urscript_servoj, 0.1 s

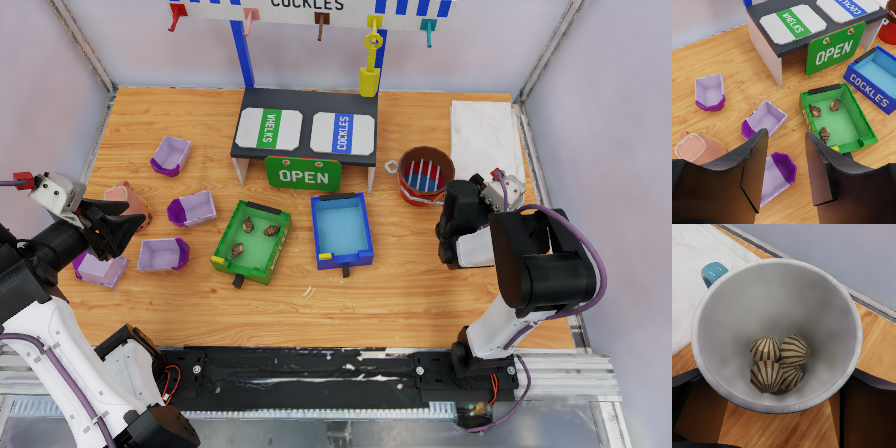R joints 5 97 24 47 55 22, 343 -408 51, 58 -77 -26, -80 -60 0, 75. L joints 44 37 45 -46 71 37, 214 294 259, 84 -51 -21, -52 -86 -1, 35. Camera -112 -39 855, 46 -1 -89, 0 -100 2
servoj([0.0821, 1.6996, 0.4262, 0.8213, 0.9589, 0.3835]) # right
rq_move(29) # right
servoj([0.7664, 0.6511, 0.7934, -0.8083, 1.2391, 0.6509]) # left
rq_move(149) # left

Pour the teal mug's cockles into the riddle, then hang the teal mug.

servoj([0.0829, 1.6378, 0.4374, 0.7009, 0.9513, 0.3863]) # right
rq_move(62) # right
rq_move(147) # left
